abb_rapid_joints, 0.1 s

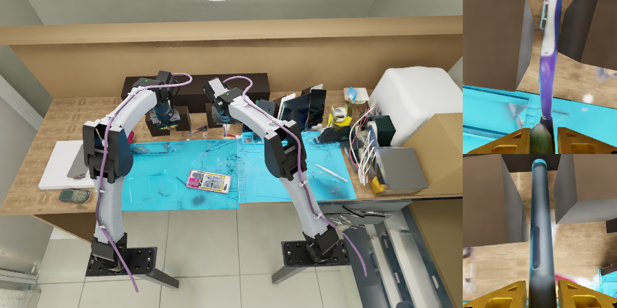R joints 33 140 128 -52 16 31, 508 -36 94, 50 -1 -86, -2 -100 0, 15. L joints -16 130 118 -65 -6 -29, 477 187 101, 24 4 -97, 23 -97 1, 12. Camera -143 -33 850, 54 -2 -84, -4 -100 0
T_ROB_R: MoveAbsJ [33.0,140.2,128.1,-52.3,16.3,30.6], vmax, fine, tool0;
T_ROB_R: g_MoveTo 15.4;
T_ROB_L: MoveAbsJ [-16.3,129.9,117.6,-65.2,-6.3,-29.2], vmax, fine, tool0;
T_ROB_L: g_MoveTo 11.9;

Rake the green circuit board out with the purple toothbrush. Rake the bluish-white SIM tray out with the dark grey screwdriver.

T_ROB_R: MoveAbsJ [32.5,141.3,127.9,-52.9,14.3,28.8], vmax, fine, tool0;
T_ROB_R: g_MoveTo 0.0;
T_ROB_L: MoveAbsJ [-16.1,132.6,119.0,-67.6,-5.7,-29.7], vmax, fine, tool0;
T_ROB_L: g_MoveTo 0.0;
